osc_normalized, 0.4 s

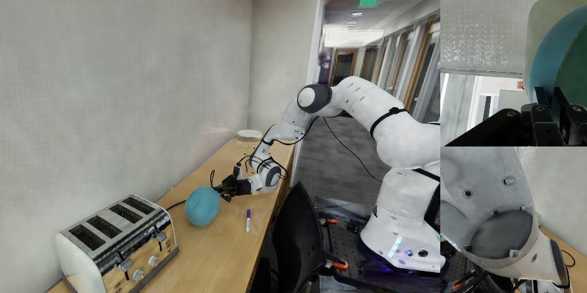R 610 -69 124, 63 75 19, 12 15 -98, 10. Camera 317 685 621, 32 -88 -34, -94 -34 0

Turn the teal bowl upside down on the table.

[-0.004, -0.003, -0.004, -0.009, 0.005, 0.011, 0.76]
